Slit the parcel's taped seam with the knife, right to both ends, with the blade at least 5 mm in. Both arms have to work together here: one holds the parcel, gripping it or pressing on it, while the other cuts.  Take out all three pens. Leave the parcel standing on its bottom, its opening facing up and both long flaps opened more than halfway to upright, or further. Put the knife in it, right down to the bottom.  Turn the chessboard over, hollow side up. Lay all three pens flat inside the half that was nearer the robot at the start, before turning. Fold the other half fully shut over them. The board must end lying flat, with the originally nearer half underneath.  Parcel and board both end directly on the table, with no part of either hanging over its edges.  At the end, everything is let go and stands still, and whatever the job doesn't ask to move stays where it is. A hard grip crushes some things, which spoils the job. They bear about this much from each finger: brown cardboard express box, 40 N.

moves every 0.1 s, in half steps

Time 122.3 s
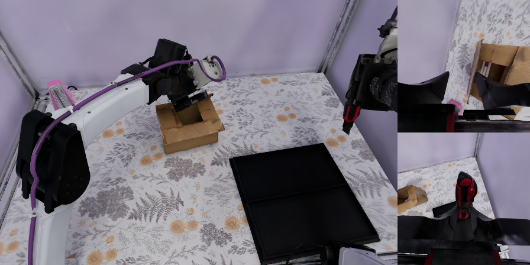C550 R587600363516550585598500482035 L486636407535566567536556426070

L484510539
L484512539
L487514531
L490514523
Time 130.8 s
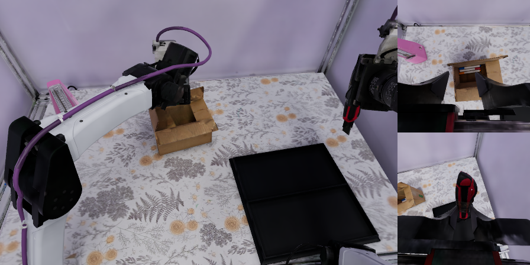C550 R587600363516550585598500482035 L473633393482562576598510515071

L569482516502518432500
L571474518504516432500
L573470519506518430500
L573472515504518432500
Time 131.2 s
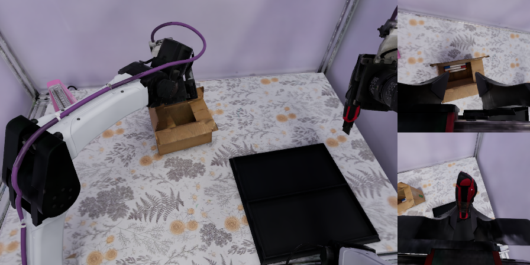C550 R587600363516550585598500482035 L481633396503565576598483510071

L571474512504520432500
L552472507505516448500
L548470506504514450500
L546466506506514452500
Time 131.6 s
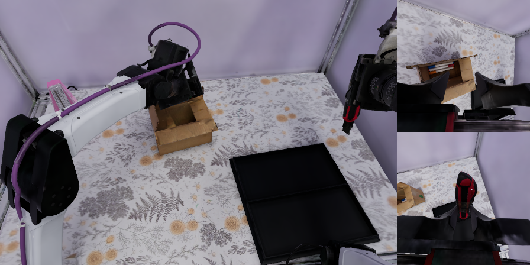C550 R587600363516550585598500482035 L489634397520564574593463507071

L546464506506514452500
L532468505507512463500
L526466502507510466500
L524466502509510471500
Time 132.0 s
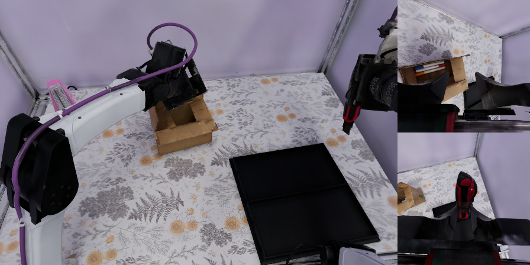C550 R587600363516550585598500482035 L493634397531561573587450505071

L524466502507510470500
L524464504509512469500
L524466504509510469500
L518470504508510473500
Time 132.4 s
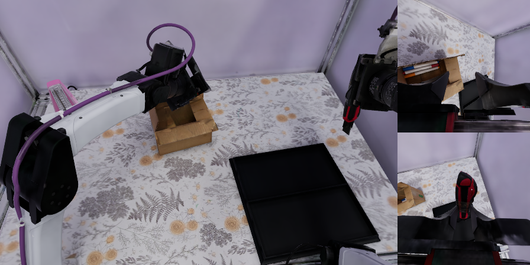C550 R587600363516550585598500482035 L496634398537557573582442504071

L514470501508508479500
L508468501508508483500
L504472500507508487500
L500474500507506491500
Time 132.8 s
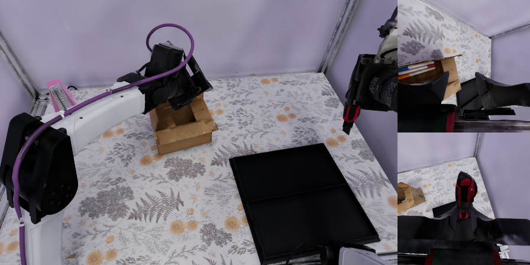C550 R587600363516550585598500482035 L498633398541555573579439503071

L498476500507506491500
L498476500507506493500
L500474498507504493500
L502472498507502495500
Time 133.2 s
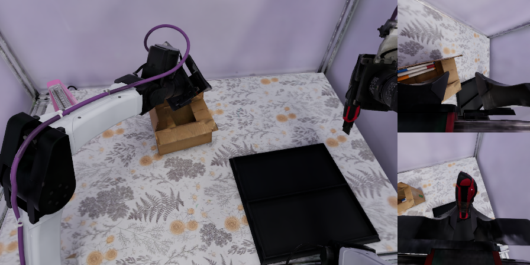C550 R587600363516550585598500482035 L497633399543553573577436501071

L504476498504502496500
L502488498
hold
L500508500
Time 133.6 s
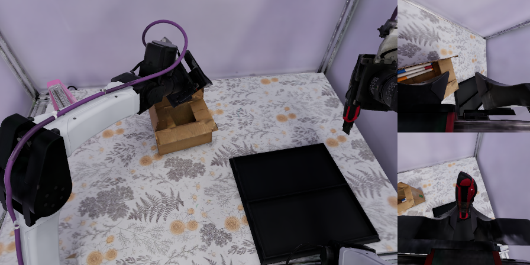C550 R587600363516550585598500482035 L498629398545551573576435499071

L500508500
L500508500
L500508500
L500508500
L500508500
L500506500
L500506500
L502504500
L502504502
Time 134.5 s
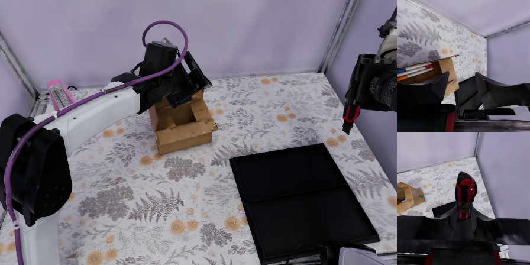C550 R587600363516550585598500482035 L497630398545552573576435499071

hold
hold
hold
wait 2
L502504502
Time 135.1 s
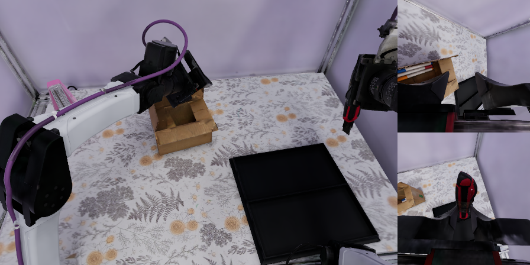C550 R587600363516550585598500482035 L498629398545551573576435499071

L502506500
L502506500
L500506500
hold
hold
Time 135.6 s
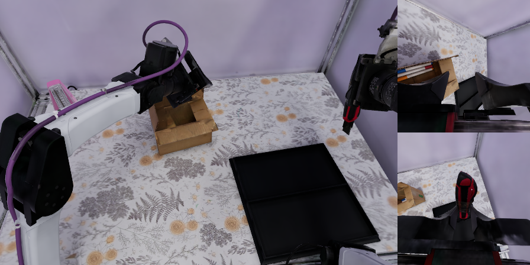C550 R587600363516550585598500482035 L498630398545552573576435499071

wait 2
L477506506503486506500
L457512514505472512500
L461536515505474512500
L471558511503478508500
L487572507504486504500
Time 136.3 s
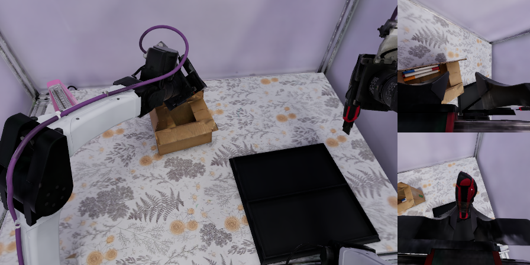C550 R587600363516550585598500482035 L494634400536553577579439505071

L499574508504490502500
L507576511504494500500
L511578509
L508556505
